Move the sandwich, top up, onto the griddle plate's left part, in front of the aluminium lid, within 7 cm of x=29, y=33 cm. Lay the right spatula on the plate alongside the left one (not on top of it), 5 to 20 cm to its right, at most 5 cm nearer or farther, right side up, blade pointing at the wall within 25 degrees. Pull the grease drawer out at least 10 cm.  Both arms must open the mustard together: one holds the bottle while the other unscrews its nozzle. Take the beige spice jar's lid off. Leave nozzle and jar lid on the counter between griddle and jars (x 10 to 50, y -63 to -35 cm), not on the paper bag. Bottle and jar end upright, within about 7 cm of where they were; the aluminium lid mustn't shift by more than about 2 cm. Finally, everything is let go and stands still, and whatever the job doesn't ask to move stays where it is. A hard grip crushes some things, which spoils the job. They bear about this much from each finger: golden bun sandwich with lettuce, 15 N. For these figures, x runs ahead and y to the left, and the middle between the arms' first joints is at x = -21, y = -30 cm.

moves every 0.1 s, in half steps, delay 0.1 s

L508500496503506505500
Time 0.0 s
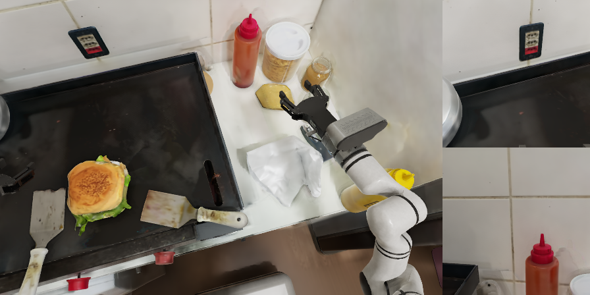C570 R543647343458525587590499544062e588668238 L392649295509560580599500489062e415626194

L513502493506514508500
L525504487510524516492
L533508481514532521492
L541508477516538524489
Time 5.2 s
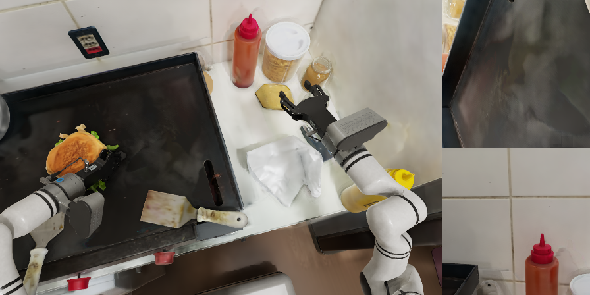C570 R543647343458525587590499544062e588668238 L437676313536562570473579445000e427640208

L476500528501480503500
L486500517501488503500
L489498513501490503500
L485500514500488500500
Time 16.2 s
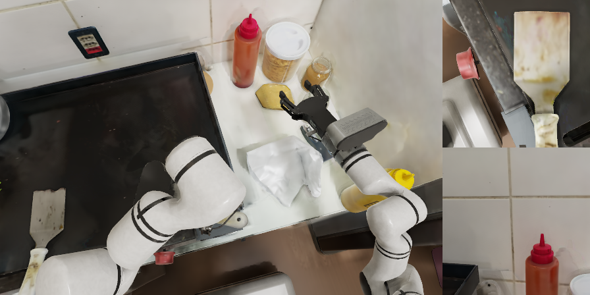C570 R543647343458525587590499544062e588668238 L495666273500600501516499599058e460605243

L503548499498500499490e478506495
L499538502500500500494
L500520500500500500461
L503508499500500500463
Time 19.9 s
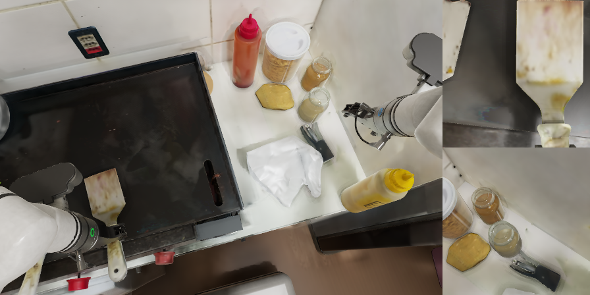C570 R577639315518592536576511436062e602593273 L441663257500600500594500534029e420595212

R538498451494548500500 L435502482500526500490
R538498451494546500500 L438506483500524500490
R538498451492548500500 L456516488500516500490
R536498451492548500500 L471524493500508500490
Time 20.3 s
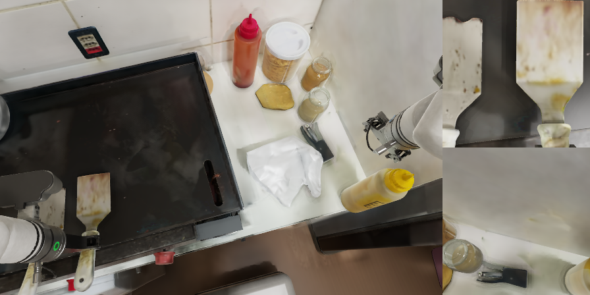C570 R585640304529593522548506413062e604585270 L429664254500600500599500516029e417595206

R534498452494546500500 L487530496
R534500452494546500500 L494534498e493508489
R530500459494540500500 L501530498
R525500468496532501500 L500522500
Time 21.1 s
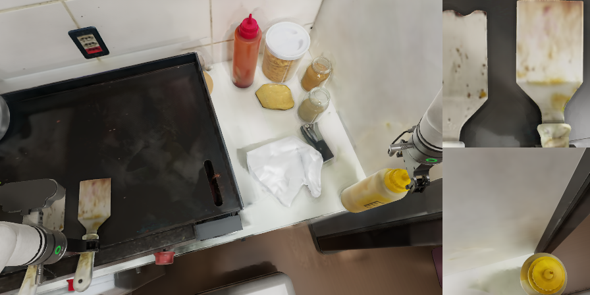C570 R595641291535594501506499400062e607579265 L428673253500600500599500514033e416598203

R497496501 L500502500500500500518
hold
hold
hold
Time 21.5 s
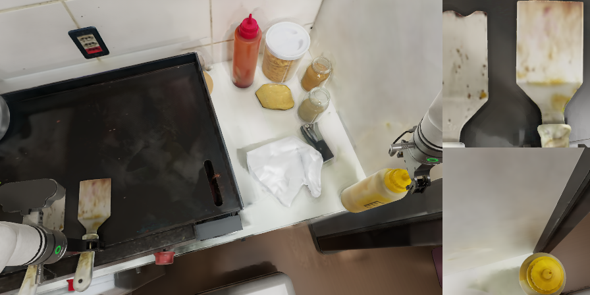C570 R594640291534594502506500400062e607577264 L427673253500600500599500514052e415598203

hold
hold
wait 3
Re499474483
Re494450467
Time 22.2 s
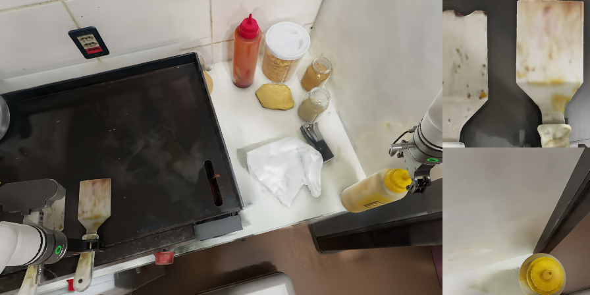C570 R595641291535594501506498400062e607575263 L427673253500600500599500514052e415598203

R494494505e487442460
R492494504e480440456
R479492506506498508500e473438452
R467492511508496513500
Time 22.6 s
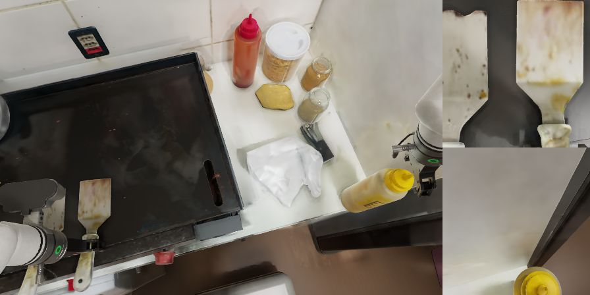C570 R599641290540592498503497400062e604567258 L427673253500600500599500514052e415598203

R462492513506494514500
R470496507505496512500
R482498505504496508500
R493498502
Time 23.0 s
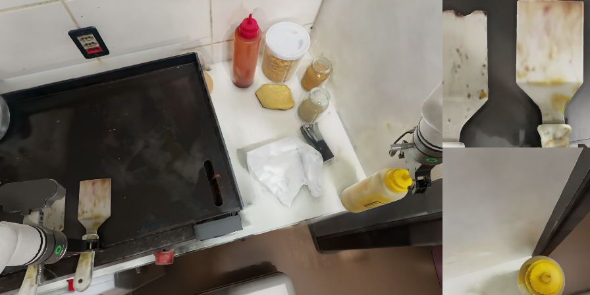C570 R594640291534594502507500400062e603564255 L427673253500600500599500514052e415598203

hold
R504500499
hold
hold
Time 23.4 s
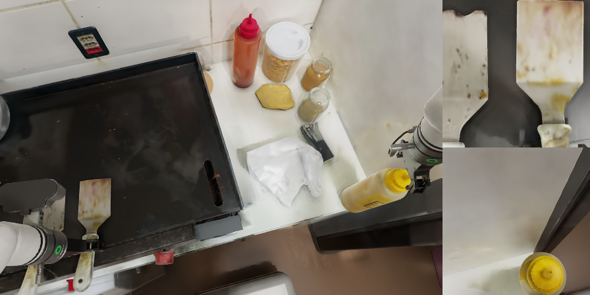C570 R594640291534594502506500400062e603563254 L427673253500600500599500514052e415598203

hold
hold
L500482500
L500464500
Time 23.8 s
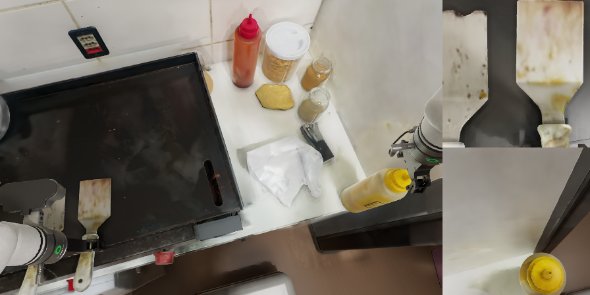C570 R594640291534594502506500400062e604563254 L428672253500600499599500514052e416597203

R506508502 L509434505503504499510
R510516501499500502500e520518509 L517416505505506497510
R523534501499502504500e536524507 L551440518518516491506
R538550499499504504500 L580470527525524487500
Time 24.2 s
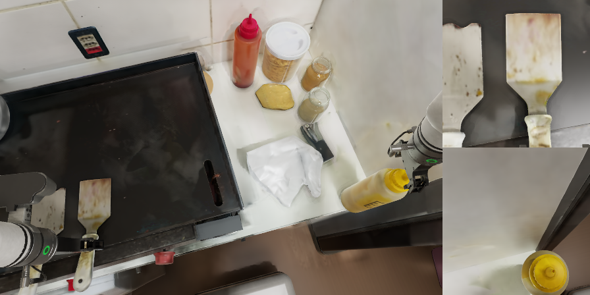C570 R596643292532595502507500400062e606565254 L433659255504600506600496508061e416594203

R535552501499502504500 L597494524528530484500
R531548501499500504500 L602500528529532482500
R525542501499502502493e530524503 L604504524529532482500
R519536500500502500493e525526506 L607504525529532482500
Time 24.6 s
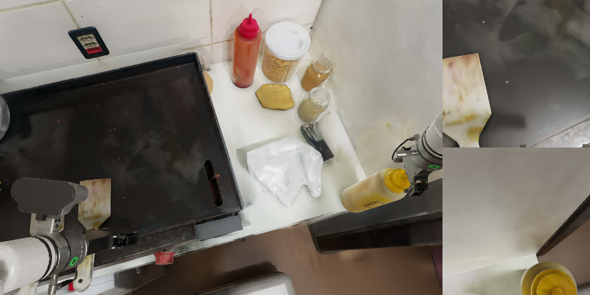C570 R601653293529596503506501400060e612568254 L455657262520595525597484483061e414597198

R518534495498502499493 L608506523529534482500
R511526497 L607504525529534480500
R506514500 L606504523529532480500
R506508500 L606502523529532480500
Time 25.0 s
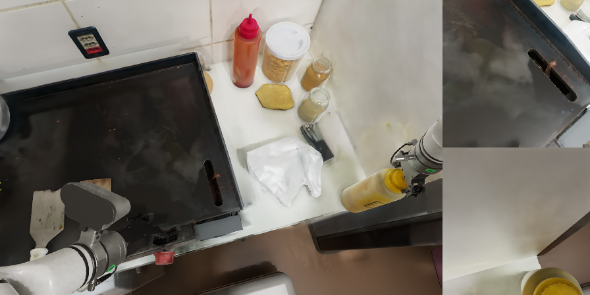C570 R603658292529596502506500400054e615571254 L477658268539584538587479456061e413607198

R504504499501500498476 L608500523529534480500
R503502499501500498476 L608500523530534478500
R502502501500500500485e505510506 L609502520528532477500
R502502501500500500489e505510506 L609500520526530479500
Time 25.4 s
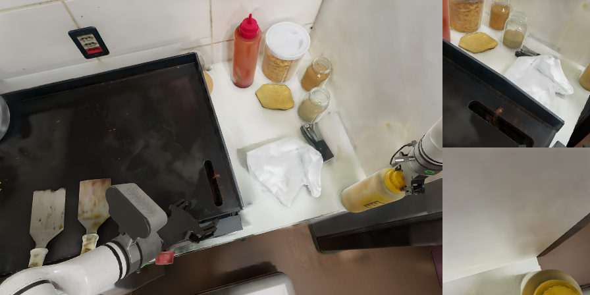C570 R603658292529596503506501400041e615571254 L498658273560568543570481431061e416622201

R505502497498502499489 L613498521525528481500
R503502499498500499489 L612498523522526482500
L614498523520524483500
L614498525517520485500
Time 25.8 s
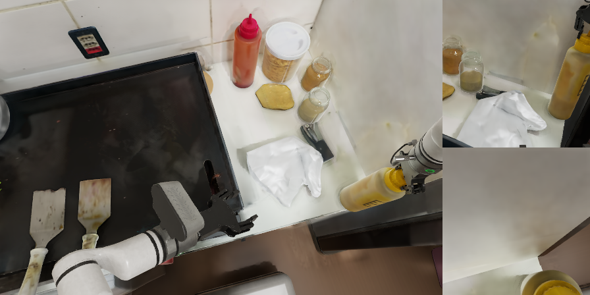C570 R604659293529596502506501400041e616572255 L520658278575553541554488417061e424635209

R501496498 L617498522516520488500
R501492498 L617498522514518490500
R489490503 L617496522514516490500e579540550
R477488514 L617498520514516490500e584536545
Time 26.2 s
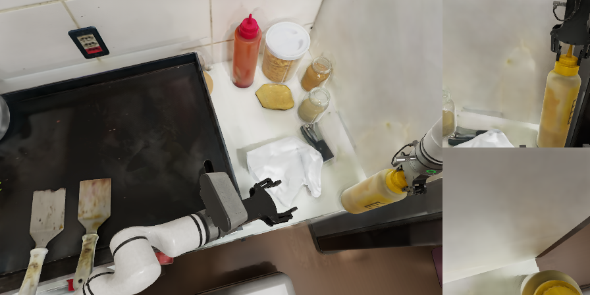C570 R603658292530596501505499400041e615572256 L542658284583543537543495410061e438643219

R466492521 L620502517512516489500
R462496522 L617506520509514490500
R464500520 L613510521506508495500
R469500518 L611514520501506496500
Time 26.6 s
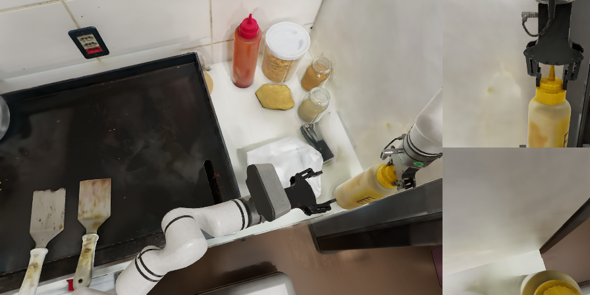C570 R597657295529596501506500400041e611573259 L565659289588535533535500406061e453647227

R482504511 L594512515
R492508506 L576512513e549476530
R499506504 L552508508e525472527
R499504502 L529504507
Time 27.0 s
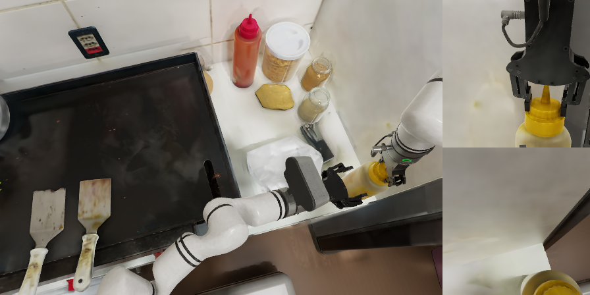C570 R595658296529596501506500400041e609574261 L581662292589534531533499405061e464645232

L510502507
L504502501
hold
hold
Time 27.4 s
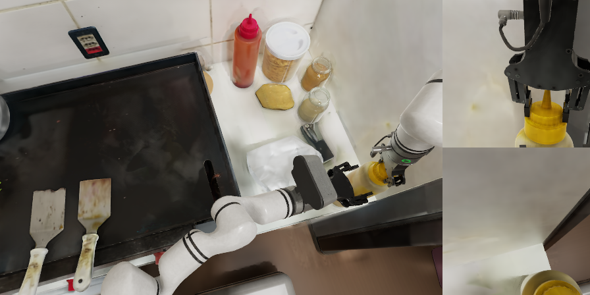C570 R595659296529596501506500400041e609574261 L582662293589534531533500406061e466643234

hold
hold
L523504507
L543508516
L553508512
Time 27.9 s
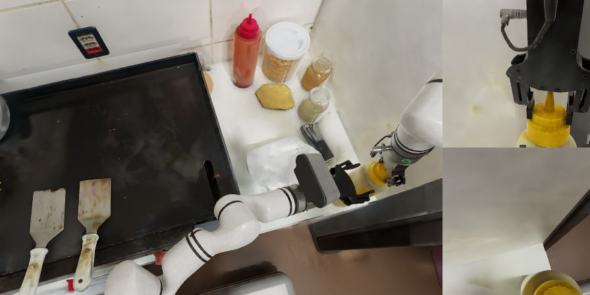C570 R595659296529596501506500400041e609574261 L586663295589534531533500406061e470642235

L551506512e540472519
L543504509e532468518
L532502512
L518502508502500501494
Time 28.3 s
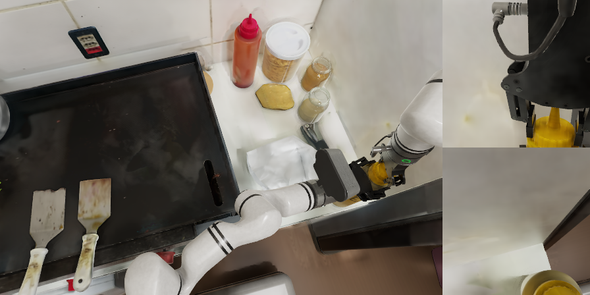C570 R595659296529596501506500400041e609574261 L594663297589534531533500406061e477638238

L509502499499500502494
hold
hold
hold
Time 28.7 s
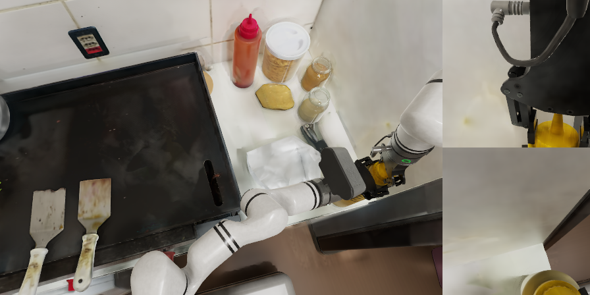C570 R595659296529596501506500400041e609574261 L596664297589535531533500406056e479637238

hold
L498506499
L498512499
L500516500
L500520500
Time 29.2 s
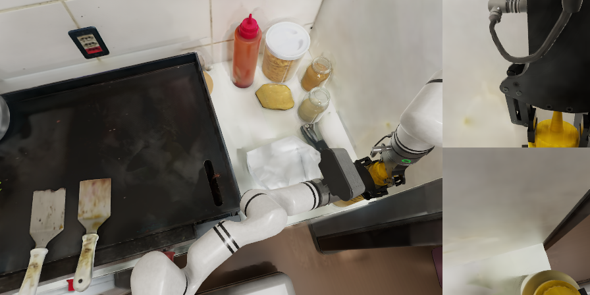C570 R595659296529596501506500400041e609574261 L596664297589534531533501406056e479637238

L499518497e497494503
L499516497e494490505
R497500501500484500490 L497516497
R499500502500468500490 L497516497
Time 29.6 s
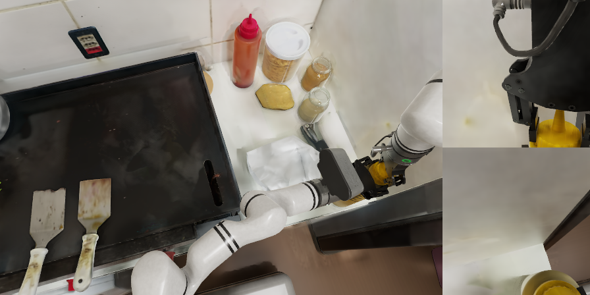C570 R595659297529596503510500401041e610574261 L596665298589533532534500406056e479637238

R499500502502464501490 L497516497
R501500503502464501490 L497514497
R503500503500464500490 L497514497e493486508
R503498503500464500490 L497514497e491484508
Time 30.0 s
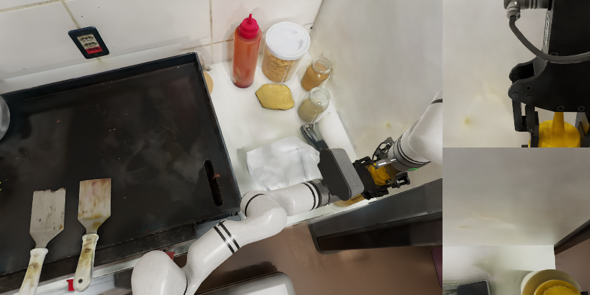C570 R594659297527596510537499407041e613573257 L596665298589533532534500406056e478636238

R501498503502464501490 L495512496
R501498503502464501490 L495514496
R503498503502464501490 L497514497
R503498503502464501490 L497514497
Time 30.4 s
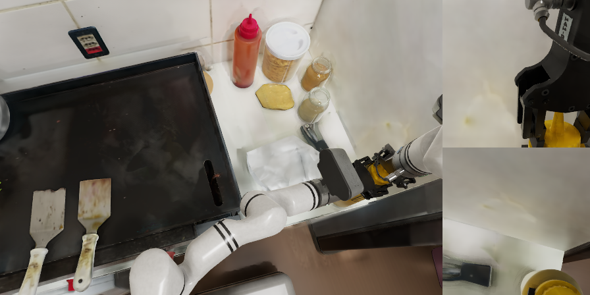C570 R594659297523596517562499421041e617571253 L596665298589533532534500406056e478635239

R501498503502466501490 L497514495
R501498503502466501490 L497514495e496488505
R501498503502464501490 L497514495e496486507
R502498501502466501490 L497512495
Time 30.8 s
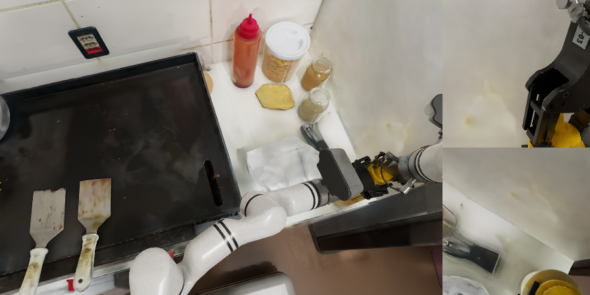C570 R594659297517596523581500441041e621569247 L596665298589533532534500406056e477634240

R502498501502466501490 L497514495
R502498501500466500490 L497514495
R501498503500466500490 L497514495
R501498503502466501490 L497514495
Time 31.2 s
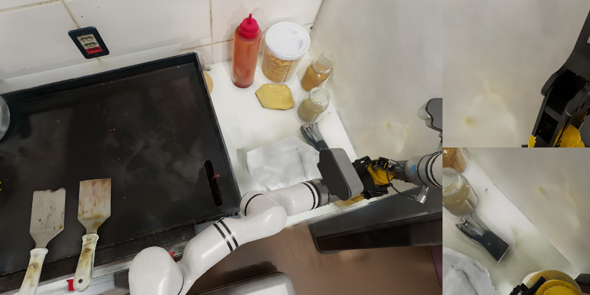C570 R594659297511596527594499466041e624568240 L596665298589533532534500406056e477633240

R502498501502466501490 L497514495
R502498501501466503490 L497514495
R500498500499466502490 L497512495e496488505
R500498500500466500490 L497512495e496486505
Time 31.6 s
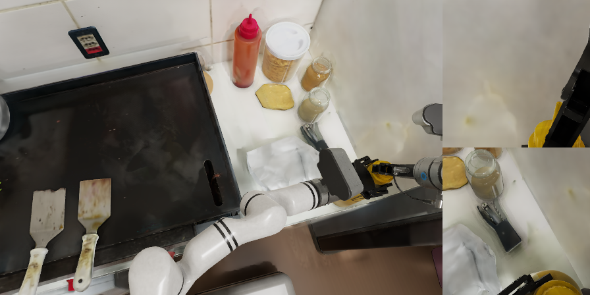C570 R594659297503596529600499493041e626566234 L596665298589533532534500406056e477632240

R499498502501466503490 L497512495
R500498500501468503490 L499512496
R502498501499468502490 L499512496
R500498500499466502490 L497512495
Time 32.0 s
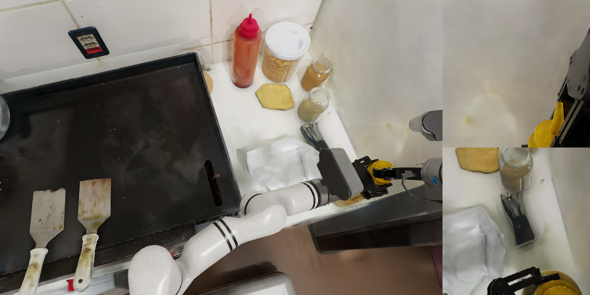C570 R594659297494596528598499521041e626564230 L596665298589533532534500406057e477631241

R500498500499468502490 L497512495
R500500500499468502490 L499512496
R501490498499480502490 L500512494
R501480496500494500490 L500512494
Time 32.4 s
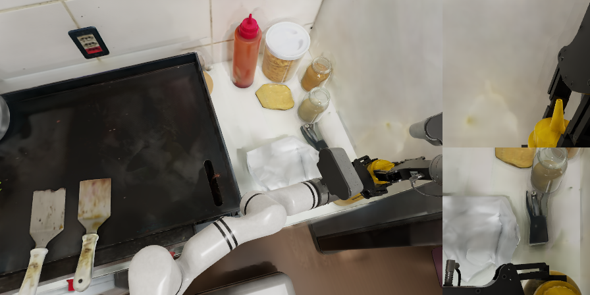C570 R594657297487595527591500542041e626563228 L596665298589533532534500406057e477631241

R501474496500506500490 L498512493
R501474498500510500490 L498512493e499490504
R501478498500510500490 L498512493e499488504
R500486500 L497512495
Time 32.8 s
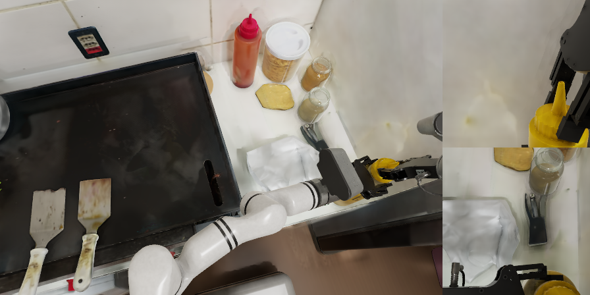C570 R594653297489596527593501537041e626563226 L596665298589533532534500406057e477630241

R501488503500508500490 L499512496
R502486501502514501490 L500512494
R500484500503516499490 L498512493
R500482500503516499490 L497512495
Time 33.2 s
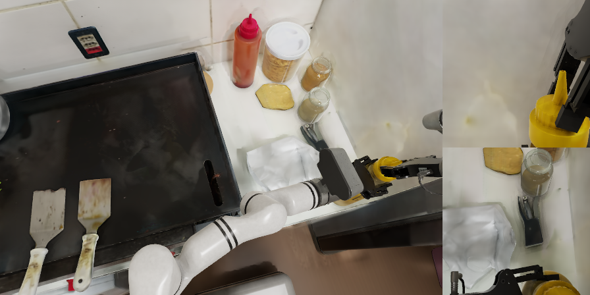C570 R594650297491595529596501527041e626562226 L596665298589533532534500406057e477630241

R498486499502510501490 L497512495
R501494498 L499512496
L499512496
L497512495
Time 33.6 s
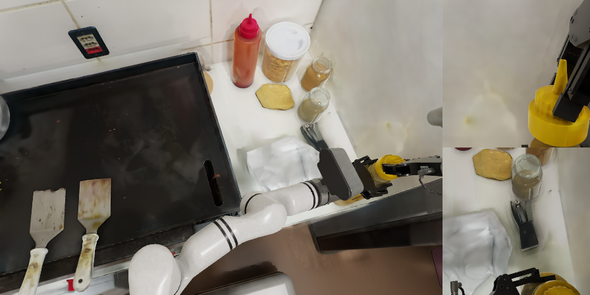C570 R594649297492595531597501523041e626562225 L596665298589533532534500406057e477629241

L497512495
L498512493
L498512493
L497512495
L497512495
L497512495
L497512495
L497512495
L497512495
L499512496
R492500506 L497508495
R484500510500498500490 L497502495
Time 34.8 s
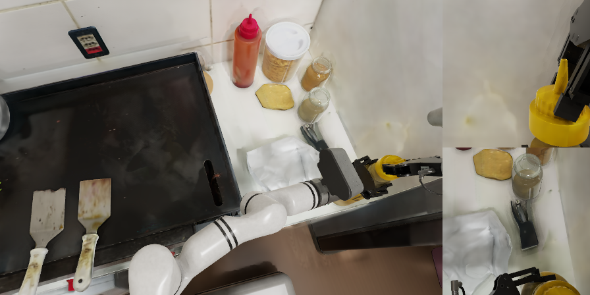C570 R594649297493595530598501522041e626562226 L596665298589533532534500406057e476629242

R470498522504494499490 L485492489499502502505
R461500530504494499490 L473482485500502500505
R452500531504494501490 L435474480
R452500533505494504490 L404466478
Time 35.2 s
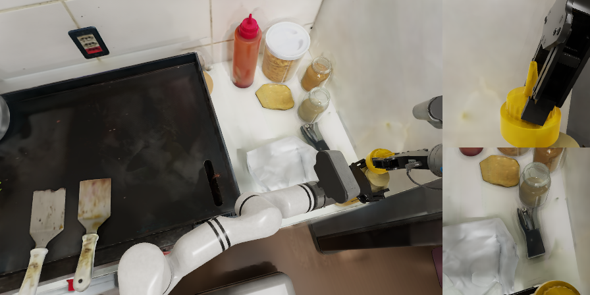C570 R587649302492594532597500525041e626565233 L590664293589535529532499405061e468625242

R449504534506494502490 L387464487503492497500
R447508536504494501490 L386462496504488495500e391454474
R436524543504492501490 L386462496506488495500
R432538550504494501490 L384462501504484495500
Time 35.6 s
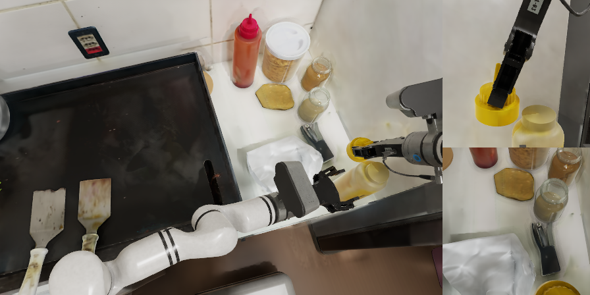C570 R577651310490593535596500528041e623570244 L568659289588534534536500407061e447619237

R426552550504494501490 L383466499502484494500
R421556553503494503490 L384466497502486494500e406508424
R418560554501492503490 L384470497504486495500
R417560556504494501490 L384476495503486497500
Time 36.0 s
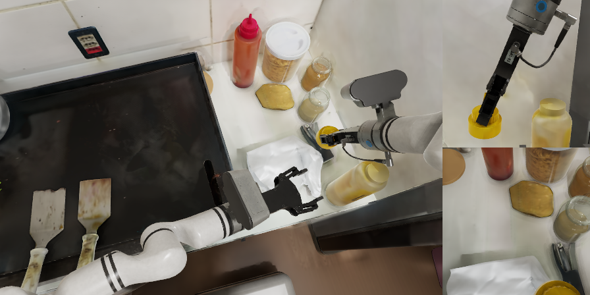C570 R563661321488592537595500531041e615578259 L545653287585530542544501410061e429618223

R417562551504494501490 L385478493499486496500
R417562549502494501490 L382480494500484494500
R420566546501496503490 L382488494500484494500
R418570539 L384492497500484494500
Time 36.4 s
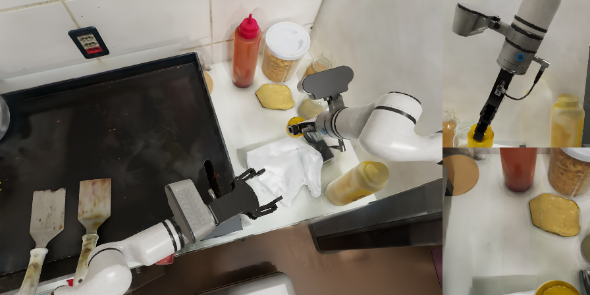C570 R547674333486591539594500533041e602588271 L522649286582527550552502414061e418624204

R423576532 L382496501502482494500
R422578528500496500490 L382500503502480494500
R422582522 L382502503500480494500e505540418
R421586517 L382502503502482492500e511538430
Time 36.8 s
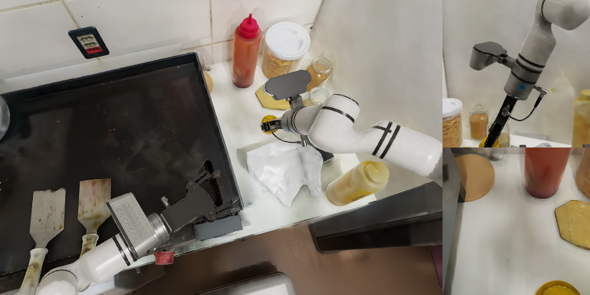C570 R533689340486591540594500534041e587600276 L498648285577524560561502421061e415630186

R431586512 L384504503502482492500
R443584509 L383500505500482492500
R467576506 L385498506504482493500
R483572501 L390498503504482493500
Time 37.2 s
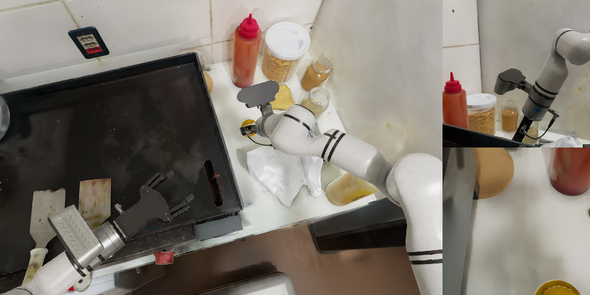C570 R522705343485591540594500535042e574612277 L475649286570519568569502428061e417635176

R496560501 L409498503502486494500
R498548499 L423496505502488494500
R498532499 L448494505503490497500e508512496
R500522500 L465494504503492497500e507512498
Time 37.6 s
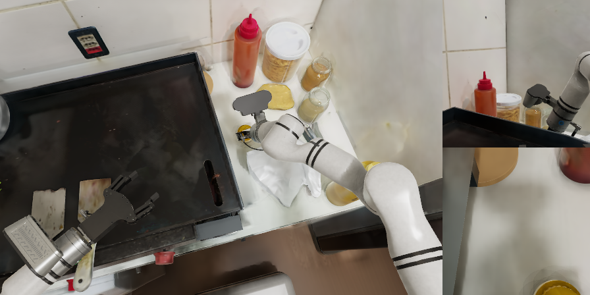C570 R521714343485591539594500535042e570619275 L460649286565517574575500434061e418636172

R500510500500502500517 L487494502
R498504499499502502517 L492492504
R498502499500500500513 L496490505
L496490505
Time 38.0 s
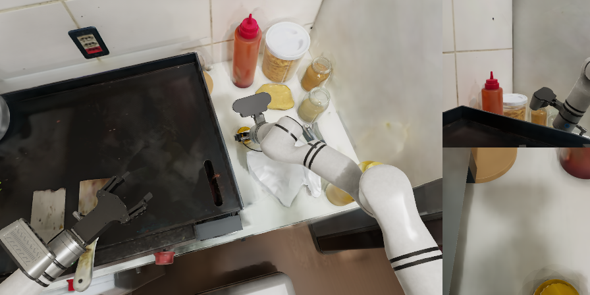C570 R521716343485591539594500535057e569621275 L458650285565516575576500434061e419637172

L496490505
L497494503
L499496502
hold
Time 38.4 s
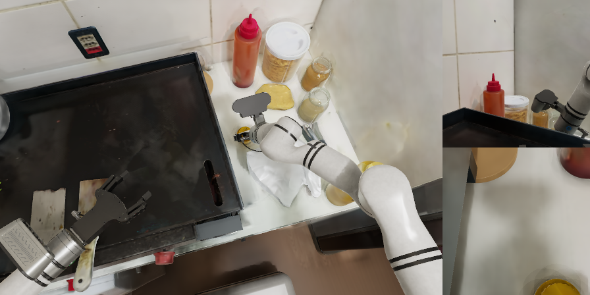C570 R521716343485591539594500534057e569620275 L458649286564515575576500435061e419637172

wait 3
R502484492
R506470487
R516442484
R524422478
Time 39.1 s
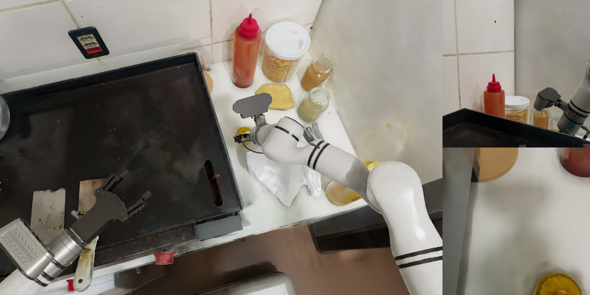C570 R522710340485591539594501534057e574615276 L458648286564515575576500435061e419637172

R549418497503500499500
R575426515501504498500
R597434526498510499500
R600438529498510499500
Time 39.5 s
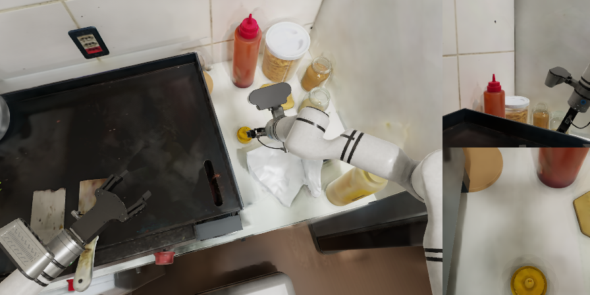C570 R534695340487591539595500532057e586604277 L458648286564515575576500435061e419637172

R605438533498510499500
R602438530497510501500
R604440530497512501500
R604440530498512499500
